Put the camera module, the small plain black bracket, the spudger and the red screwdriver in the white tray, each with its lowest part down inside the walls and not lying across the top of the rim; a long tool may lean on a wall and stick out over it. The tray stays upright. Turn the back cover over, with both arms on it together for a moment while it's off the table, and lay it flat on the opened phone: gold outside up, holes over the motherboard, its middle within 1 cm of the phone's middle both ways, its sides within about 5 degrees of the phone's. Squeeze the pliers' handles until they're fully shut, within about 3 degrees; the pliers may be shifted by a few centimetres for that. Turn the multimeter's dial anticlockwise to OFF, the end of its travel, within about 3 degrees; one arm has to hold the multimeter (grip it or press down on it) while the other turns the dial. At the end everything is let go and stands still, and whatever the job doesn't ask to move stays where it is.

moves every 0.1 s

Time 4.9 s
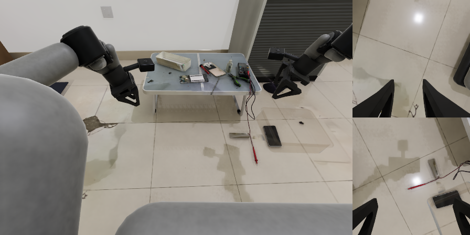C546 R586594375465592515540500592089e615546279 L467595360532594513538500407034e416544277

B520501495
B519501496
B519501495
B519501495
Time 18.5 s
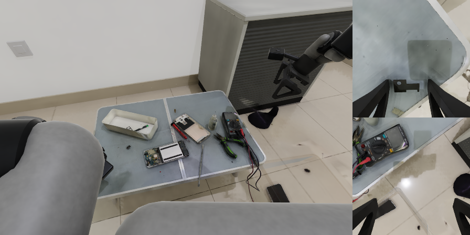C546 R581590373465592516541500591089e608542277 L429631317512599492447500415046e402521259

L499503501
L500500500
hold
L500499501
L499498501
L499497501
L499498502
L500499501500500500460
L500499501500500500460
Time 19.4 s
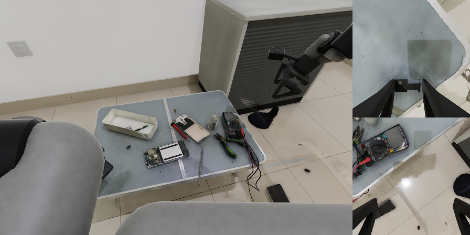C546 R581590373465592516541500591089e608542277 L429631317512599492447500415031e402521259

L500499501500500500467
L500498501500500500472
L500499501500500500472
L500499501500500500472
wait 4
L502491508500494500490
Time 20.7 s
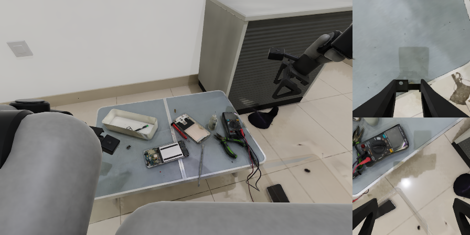C546 R581590373465592516541500591089e608542277 L430620328509600496476498403029e403521259

L513471540501473502490
L515484539500472501490
L517494538499472501490
L518499538500472501490
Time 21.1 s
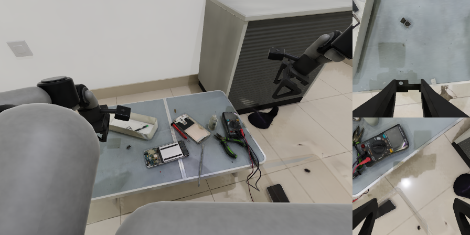C546 R581590373465592516541500591089e608542277 L434614342505600499517498401029e403535265

L517500539500472501490e517549536
L517498542501473501490e525533542
L517496544501472501490
L517496543501473502490
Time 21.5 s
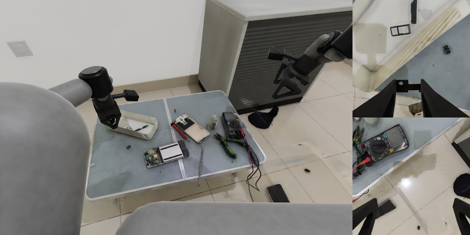C546 R581590373465592516541500591089e608542277 L438615358501600500556499417029e412549280

L517498541501474502490
L516511530501482501490
L512520521501488500490
L507528509500494500490e517514512
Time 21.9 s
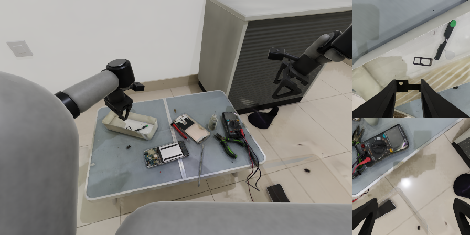C546 R581590373465592516541500591089e608542277 L443619368499600501573501432029e424554292

L502531502499496500490e512514505
L503523500
L501519499
L502511500
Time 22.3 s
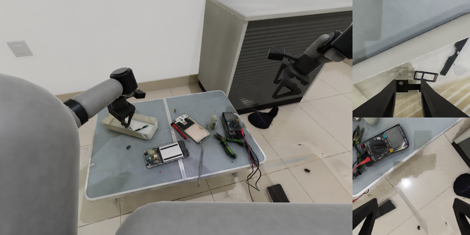C546 R581590373465592516541500591089e608542277 L443627368500600500575500434029e427558293

L500507501
L499504501
L499502500
hold
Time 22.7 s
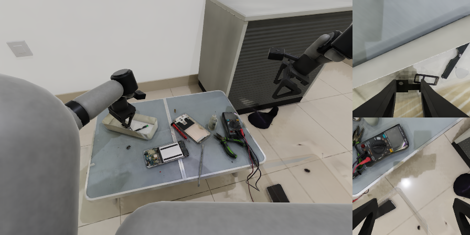C546 R581590373465592516541500591089e608542277 L443629368500600500575500434029e427559293

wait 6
L500500500500500500515
L501499500500500500515
L501499500500500500514
hold
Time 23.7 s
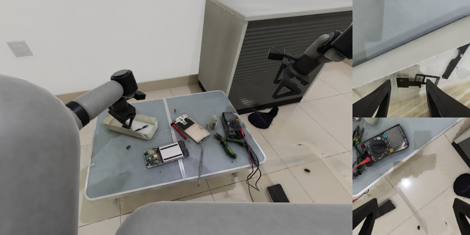C546 R581590373465592516541500591089e608542277 L443629368500600500575500434042e427559293

L500486498500502500500
L501474497500505500500
L502454495501510500500
L501443492500513500500
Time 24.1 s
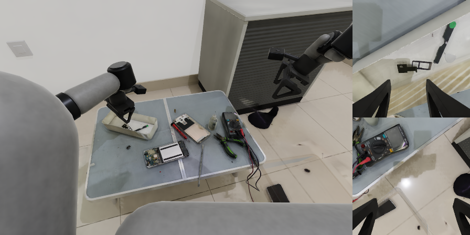C546 R581590373465592516541500591089e608542277 L444617367499600501568501427042e423552291

L502453486500520500500
L501467484500525500500
L503488477498527500500e480473477
L503500474498527501500e483477477
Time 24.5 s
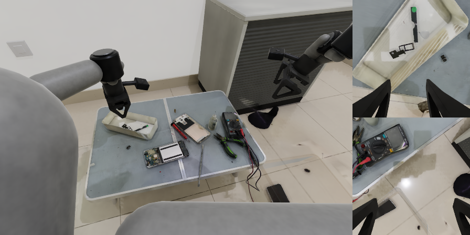C546 R581590373465592516541500591089e608542277 L446606361500600501538501408042e414540284

L502500477500527501500
L502499479500527500500
L502501478499527500500
L503503476498528500500
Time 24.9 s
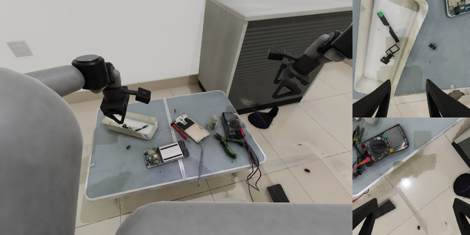C546 R581590373465592516541500591089e608542277 L448605354500600502499502400042e409533276

L503505476498528500500
L503508477499526501500
L502523480499522501500
L503536483499519500500
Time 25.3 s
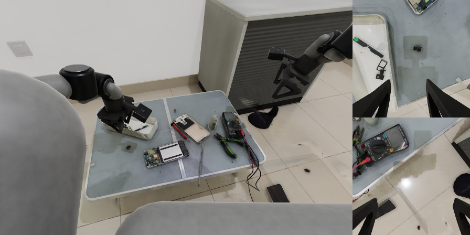C546 R581590373465592516541500591089e608542277 L450610347500600502463502407042e406530271

L502538487498512500500
L500534490498507500500
L501523496500504500500
L503516496500504499500
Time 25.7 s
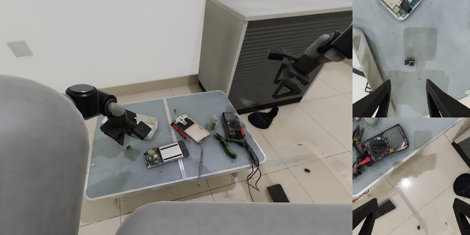C546 R581590373465592516541500591089e608542277 L449621344500600502454501411042e406535271

L502511497
L501508497
L501505498
L501503498
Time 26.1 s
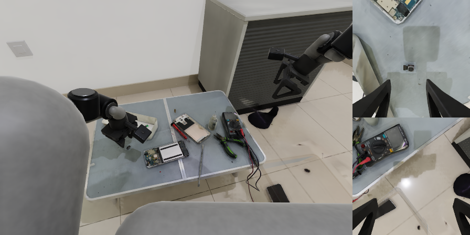C546 R581590373465592516541500591089e608542277 L449623343500600502453501412042e406536271

L501502498
L501502498
L500502499
L500502499
L500501499
hold
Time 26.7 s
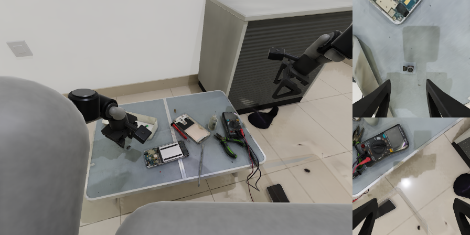C546 R581590373465592516541500591089e608542277 L449624343500600501453501412042e407536271

hold
L501503499499500500489
L502506499499500500489
L501506499499500500494
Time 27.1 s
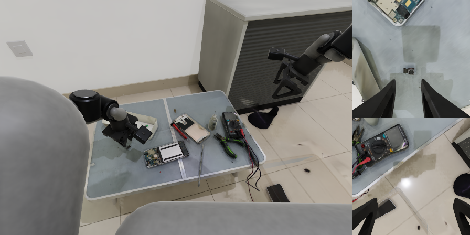C546 R581590373465592516541500591089e608542277 L450625343500600501453501412031e407537272

L501506498
L500506499
L501505499
L501506499
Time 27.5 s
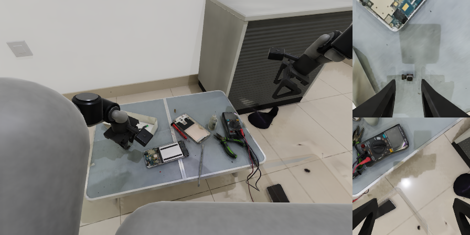C546 R581590373465592516541500591089e608542277 L450627342500600500452500412031e407539272

L501506500
L500505500
L500506500
L499507501
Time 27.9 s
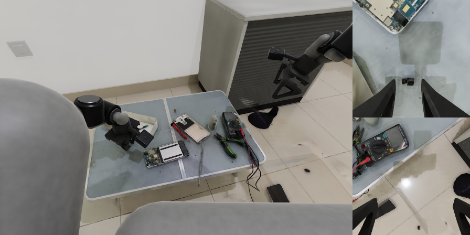C546 R581590373465592516541500591089e608542277 L451629343500600500452500412031e407540272

L499505500
L500503499
L499502500
L500503501
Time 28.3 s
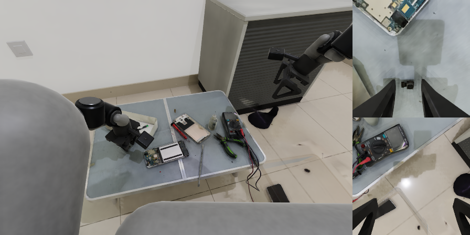C546 R581590373465592516541500591089e608542277 L451631342500600500452500412031e407541272

L499504500
L500503500
L499503500
L499503500
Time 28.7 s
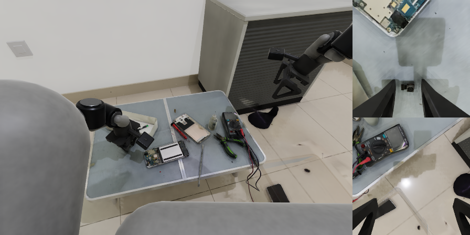C546 R581590373465592516541500591089e608542277 L451632342500600500452500412031e408541273

L499503500
L500500500
hold
L500499499
hold
L500498499
L500497499
L499498499
L499499499500500500469
L500499499500500500469
L501499500500500500482
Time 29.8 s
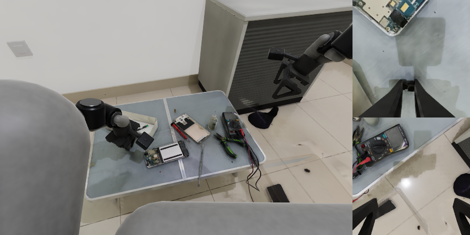C546 R581590373465592516541500591089e608542277 L450631342500600500452500412014e408541273

L501499500500500500487
L501499499500500500487
L500499499500500500487
hold
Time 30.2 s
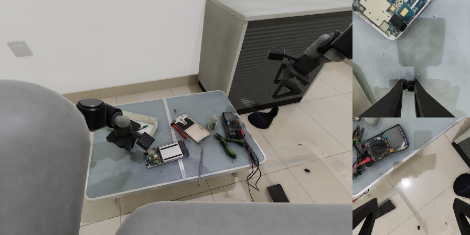C546 R581590373465592516541500591089e608542277 L451631342500600500452500412014e408541273

hold
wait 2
L501487504500504500490
L502475507500508500490
L505458512500514500490
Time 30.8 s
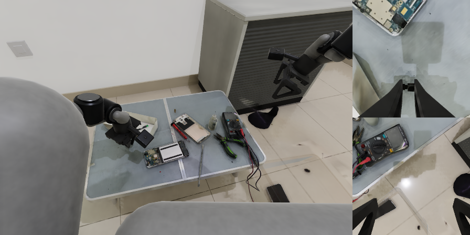C546 R581590373465592516541500591089e608542277 L452626343500600500445500416014e407539273

L506447515501518500490
L507449520501523500490
L508456521501526500490
L508477522500526500490
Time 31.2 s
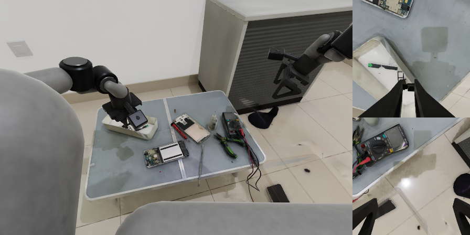C546 R581590373465592516541500591089e608542277 L454607351500600501421500438014e409534276

L513491521500527500490
L513511520499528500490
L513522521500528500490
L512535518500523499490
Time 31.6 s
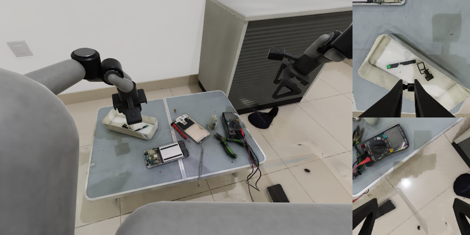C546 R581590373465592516541500591089e608542277 L457611359499600501404499472014e416543286

L513544513499519499490
L511542507499513498490e522526518
L511533505499510498490e519520513
L507520504500507499490
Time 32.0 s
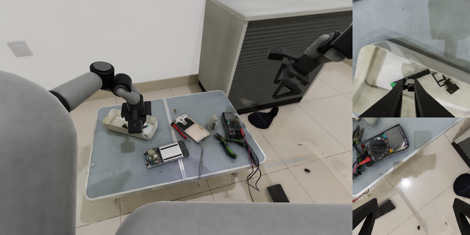C546 R581590373465592516541500591089e608542277 L459625363499600501401499489014e424552293

L505514504500504499490
L505510501499503499490
L502507500
L502504500
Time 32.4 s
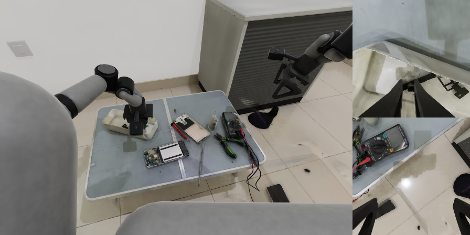C546 R581590373465592516541500591089e608542277 L461628364499600500400499492014e427555294

L501502500
hold
hold
L501502499
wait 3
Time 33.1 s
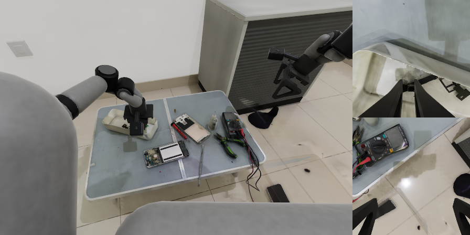C546 R581590373465592516541500591089e608542277 L461629364500600500400500493014e427555294

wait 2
L500499500500500500515
L499499501500500500515
L499499501500500500513
hold
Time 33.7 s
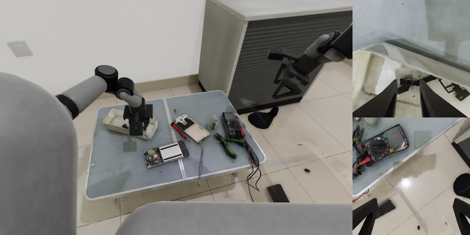C546 R581590373465592516541500591089e608542277 L460629364500600500400500493027e427555294

L500485501
L500472501
L503458499
L504453497502500501500
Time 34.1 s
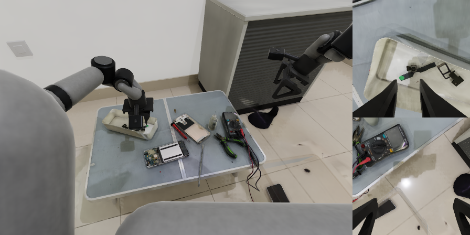C546 R581590373465592516541500591089e608542277 L463618363501600500400501493027e425549294

L518463487502503501500
L528475479503504501500
L542490468503506501500
L548498462503507501500
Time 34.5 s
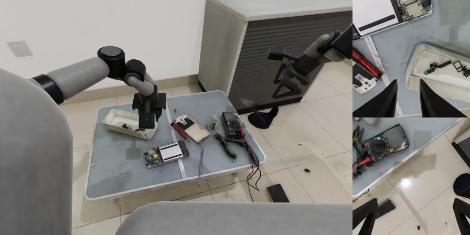C546 R581590373465592516541500591089e608542277 L477609354502600505400502500027e420543291

L551501460503508500500e498496495
L550503460503507501500e502498499
L550505463504507501500
L553506465505508500500
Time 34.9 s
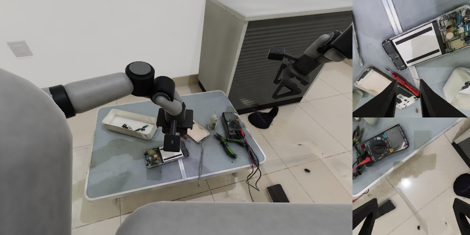C546 R581590373465592516541500591089e608542277 L496611338502600510401501510027e421545290

L547517469504507499500
L540527469502506499500
L528525478501503500500e513514506
L521521483501502500500e512508506
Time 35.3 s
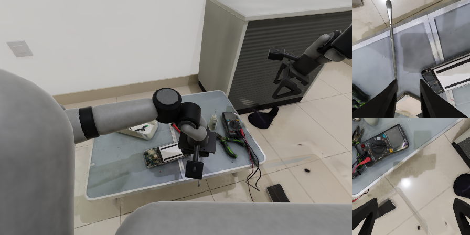C546 R581590373465592516541500591089e608542277 L511620326503599512402501518027e426553292

L514512493
L510508497501501500500
L507507495
L504506494
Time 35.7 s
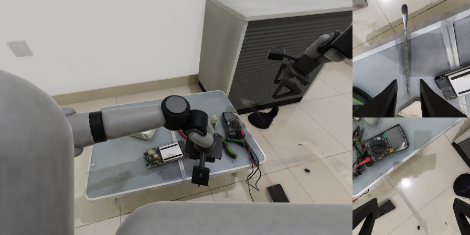C546 R581590373465592516541500591089e608542277 L515623325504599514402501520027e429554294

L501503497
L500502498e501495502
L499502499e501494502
hold
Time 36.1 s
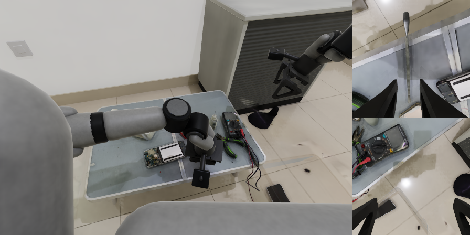C546 R581590373465592516541500591089e608542277 L515624324503599513402501520027e429554294

hold
hold
hold
L500503501500500500494
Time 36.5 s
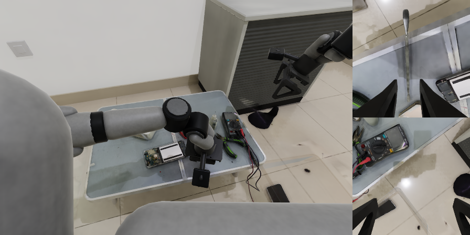C546 R581590373465592516541500591089e608542277 L515624324503599513402501519026e429554294

L500505501500500500494
L500507501
L501508500
L501507499
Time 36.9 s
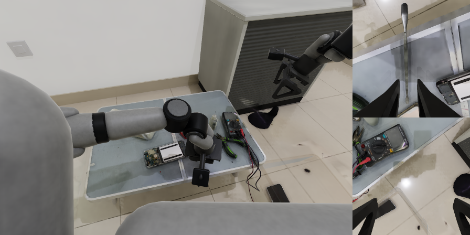C546 R581590373465592516541500591089e608542277 L515626326503599514402501519021e430554294

L501507498
L501508498
L500507497
L501506497
